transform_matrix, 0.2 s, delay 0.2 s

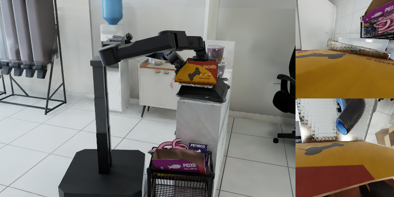R 699 -65 186, 19 8 -98, 97 -15 18, 51. L 616 -80 135, 61 -43 -67, -71 9 -70, 0. Base. Camera 413 -1936 659, -4 94 -34, 100 4 0
right matrix: 0.134 0.972 0.191 0.699 0.985 -0.151 0.081 -0.065 0.107 0.177 -0.978 0.186; gripper: 0.051
left matrix: -0.363 -0.707 0.606 0.616 -0.897 0.089 -0.434 -0.080 0.253 -0.701 -0.667 0.135; gripper: 0.000
base: 0.000 0.000 0.000

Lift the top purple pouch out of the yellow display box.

right matrix: 0.141 0.971 0.193 0.678 0.985 -0.158 0.076 -0.064 0.104 0.179 -0.978 0.210; gripper: 0.050
left matrix: -0.364 -0.710 0.602 0.609 -0.896 0.091 -0.434 -0.080 0.253 -0.698 -0.670 0.134
